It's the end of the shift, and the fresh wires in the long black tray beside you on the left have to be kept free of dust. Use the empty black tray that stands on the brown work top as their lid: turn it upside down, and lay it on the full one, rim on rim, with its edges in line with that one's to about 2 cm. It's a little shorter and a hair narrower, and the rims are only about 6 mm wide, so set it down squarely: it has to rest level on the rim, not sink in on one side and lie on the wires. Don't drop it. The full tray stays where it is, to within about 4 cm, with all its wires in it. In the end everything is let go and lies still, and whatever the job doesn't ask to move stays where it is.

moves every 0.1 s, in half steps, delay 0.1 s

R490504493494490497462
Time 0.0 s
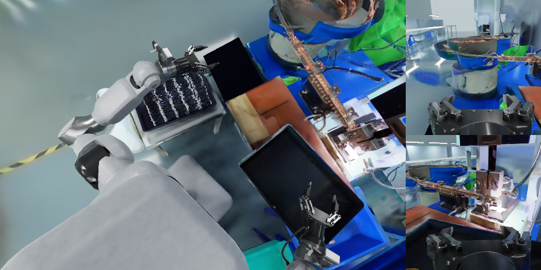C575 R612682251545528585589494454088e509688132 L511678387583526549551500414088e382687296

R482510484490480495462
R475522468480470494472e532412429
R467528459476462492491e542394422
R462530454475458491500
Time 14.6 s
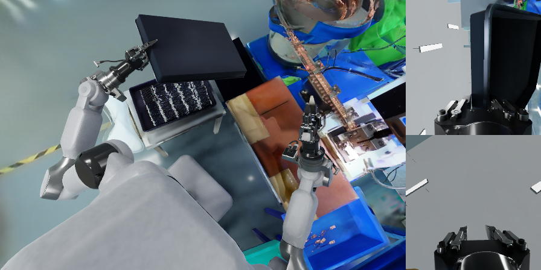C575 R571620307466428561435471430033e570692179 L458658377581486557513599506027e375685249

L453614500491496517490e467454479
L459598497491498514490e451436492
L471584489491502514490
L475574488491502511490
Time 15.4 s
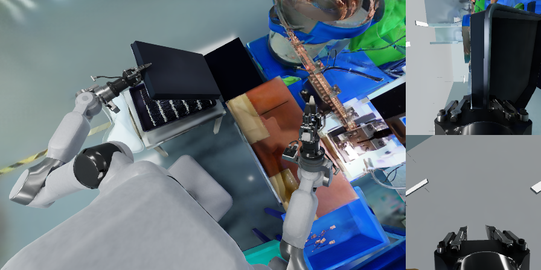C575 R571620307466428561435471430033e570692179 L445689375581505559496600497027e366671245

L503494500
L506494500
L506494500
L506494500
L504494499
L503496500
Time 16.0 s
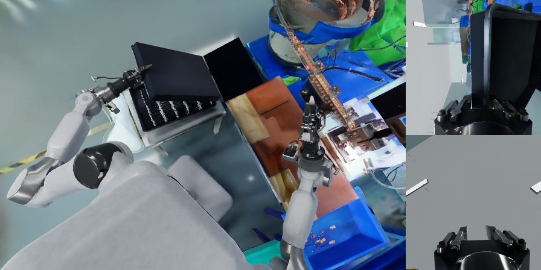C575 R571620307466428561435471430033e570692179 L445690375581506559495600497027e365670246

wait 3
L500508500
L499518499
L494534500497496500490e483472511
L493544498497494500490e477462513
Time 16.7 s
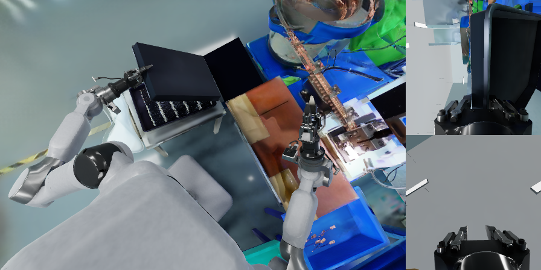C575 R571620307466428561435471430033e570692179 L445691375581505559496600498027e365670246

L496548493
L497546494
L497530500e485480519
L499520501e481470524
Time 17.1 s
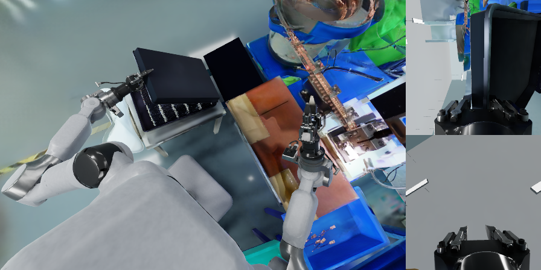C575 R571620307466428561435471430033e570692179 L445699375579505561496600497027e363666248

L500516497497500503514
L497512497499500501505
L497506497
L497512497
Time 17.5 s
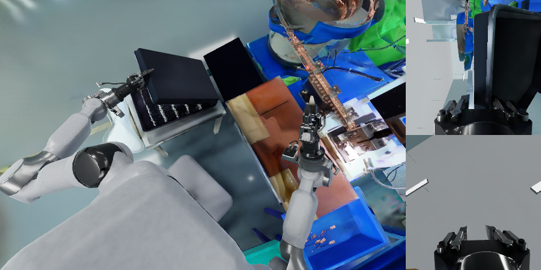C575 R571620307466428561435471430033e570692179 L445699375579504561497600497033e361663251

L497512497
L497512497
L489518494496500507505
L482524492494500511505
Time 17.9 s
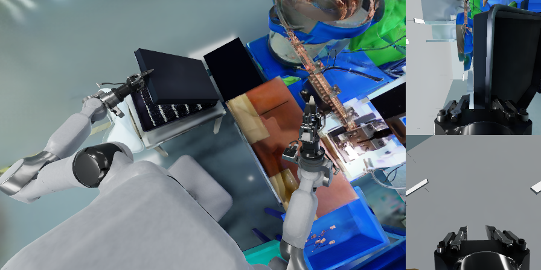C575 R571620307466428561435471430033e570692179 L445700375579505560496600497033e360663251

L472536488494500514515
L468548486494500517512e478450512
L461566485491500520516e477448519
L461578482491500520510
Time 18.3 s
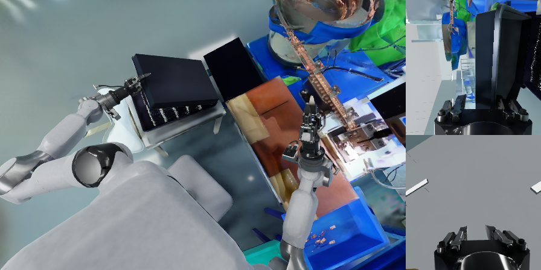C575 R571620307466428561435471430033e570692179 L439708373578516560486599492049e358657252

L458592482491500520513
L459602483491500520509e494490522
L462606486492498515509e495500530
L465612483492500515505
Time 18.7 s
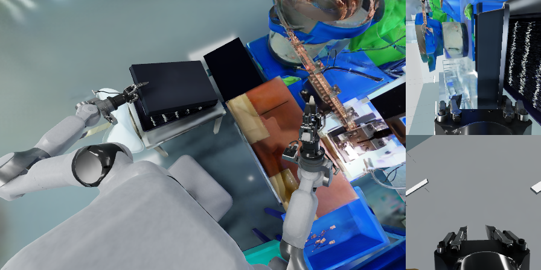C575 R571620307466428561435471430033e570692179 L432726370575529559473595487064e357655255

L472610485493500513505
L478598491495500510500
L482588492497500508500
L482582495496500507500
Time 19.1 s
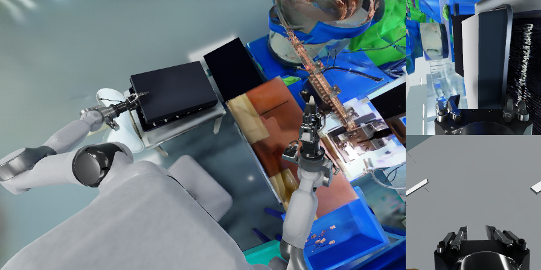C575 R571620307466428561435471430033e570692179 L427746367573537558466592484070e358660259

L480570494497500506500
L476560492
L473548489499498501490
L471538486499498501490e503506511
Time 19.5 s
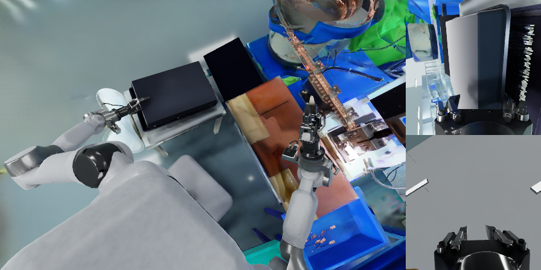C575 R571620307466428561435471430033e570692179 L423759366572540557463591483069e360665262

L473528487499500501485e500500511
L475522488499500501490
L485512492499500501460
L493506496499500501460
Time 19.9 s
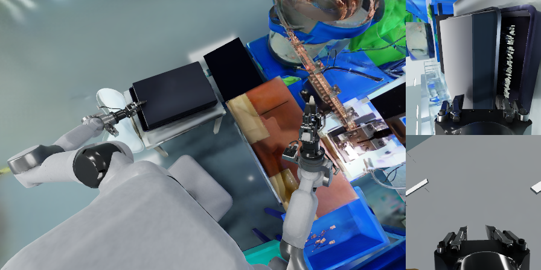C575 R571620307466428561435471430033e570692179 L419763364571540557463591482052e361666264

L499504499499500501460
L499504499499500501460
L497504497500500503460
L497504497
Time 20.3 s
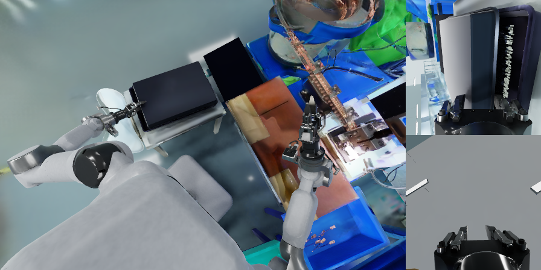C575 R571620307466428561435471430033e570692179 L418763363571540557463591482050e361666264

L497504497
L497504497
L497504497
L499504499
L499504499
L499504499
L499504499
L499504499
L499504499
L499504499
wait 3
L496502496
L492504494
L482506490499500499490
L476506487
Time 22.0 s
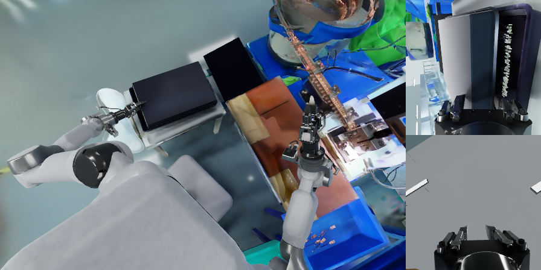C575 R571620307466428561435471430033e570692179 L417764363571541557462591482050e361666263

L478504491
L482502492
L489500497
L496498498
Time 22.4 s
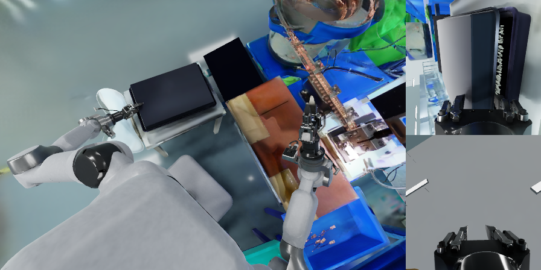C575 R571620307466428561435471430033e570692179 L414765361571541557462591482051e361666263

L497496500
L497496500
L497496500
L497496500
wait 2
